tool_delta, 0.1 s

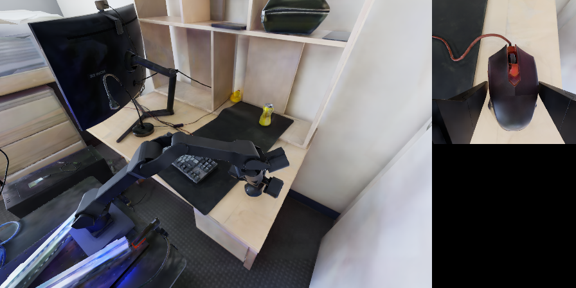R 154 555 417, 27 88 39, 83 0 -56, 66. Camera 618, 0 65 76, 100 0 0

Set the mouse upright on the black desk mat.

R501466491499500502494
